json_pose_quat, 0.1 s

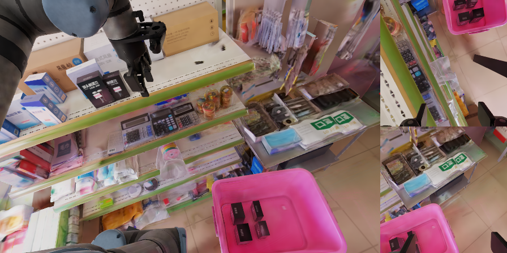R 378 -357 142, 49 -1 -87, 2 -100 2, 88. L 425 317 113, 0 1 -100, -97 -23 0, 64. Camera 71 3 468, 53 31 -79, 31 -94 -16
{"right": {"position": [0.378, -0.357, 0.142], "rotation": [0.007, 0.967, 0.012, 0.255], "gripper": 0.088}, "left": {"position": [0.425, 0.317, 0.113], "rotation": [0.003, -0.785, 0.620, 0.001], "gripper": 0.064}}

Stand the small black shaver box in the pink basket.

{"left": {"position": [0.462, 0.451, 0.129], "rotation": [0.002, -0.861, 0.509, 0.001]}}
